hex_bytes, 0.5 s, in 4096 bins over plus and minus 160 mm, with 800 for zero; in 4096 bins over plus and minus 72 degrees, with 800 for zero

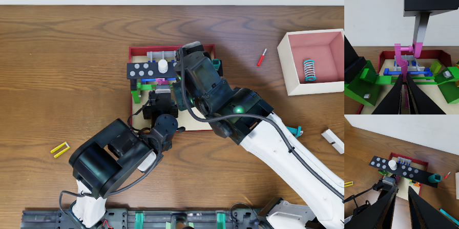R 38 624 301, -24 72 65, 94 0 35, 24. L -34 807 360, -5 16 99, 100 1 5, 9. Camera 900, 0 95 32, 100 0 0

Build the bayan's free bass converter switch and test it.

800800800800800800BDE7FC87A7FE8017FB800FFF
